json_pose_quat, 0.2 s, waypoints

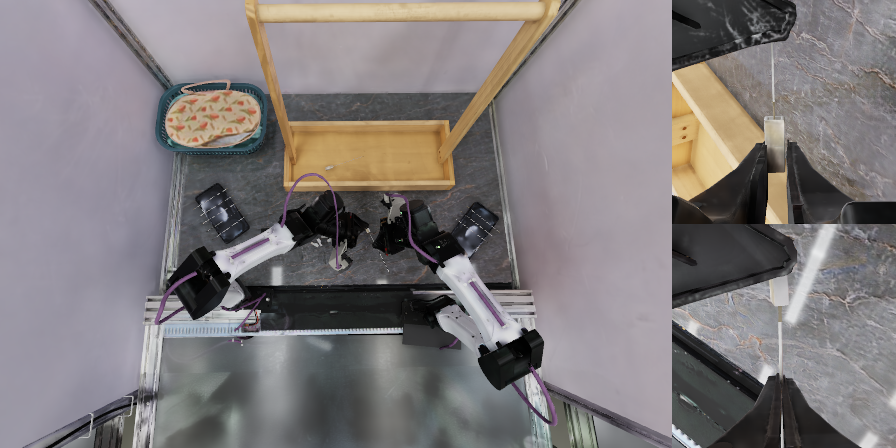R 192 -98 135, 21 59 -78, 45 -77 -46, 0. L 232 -59 134, -10 -83 -54, -32 55 -77, 8. Camera 47 10 1004, 21 2 -98, 9 -100 0
{"right": {"position": [0.192, -0.098, 0.135], "rotation": [0.286, -0.924, -0.188, -0.173], "gripper": 0.000}, "left": {"position": [0.232, -0.059, 0.134], "rotation": [0.123, 0.121, -0.870, 0.461], "gripper": 0.008}}

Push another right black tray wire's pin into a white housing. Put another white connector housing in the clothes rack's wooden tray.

{"right": {"position": [0.205, -0.092, 0.136], "rotation": [0.286, -0.923, -0.188, -0.176]}, "left": {"gripper": 0.000}}
